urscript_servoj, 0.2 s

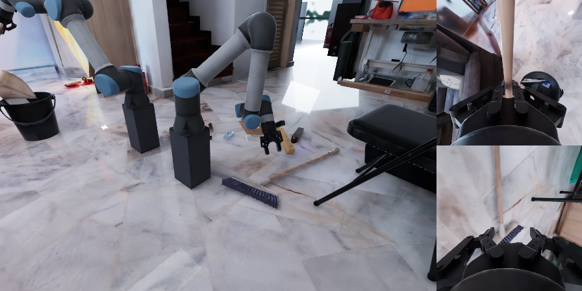R joints -222 -39 134 -192 -129 -30, 300 -551 163, -34 -54 -77, -15 -78 61, 85. L joints -73 -56 54 -126 -75 39, -429 1015 704, -41 50 -76, 83 -15 -54, 16. Camera -615 -1039 770, 62 60 -49, 69 -72 0
servoj([-3.8777, -0.6830, 2.3306, -3.3579, -2.2476, -0.5204]) # right
rq_move(1) # right
servoj([-1.2806, -0.9798, 0.9465, -2.2042, -1.3167, 0.6812]) # left
rq_move(207) # left

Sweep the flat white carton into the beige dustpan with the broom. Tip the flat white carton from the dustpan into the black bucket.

servoj([-1.2666, -1.1167, 1.0702, -2.1966, -1.3001, 0.5776]) # left
rq_move(254) # left
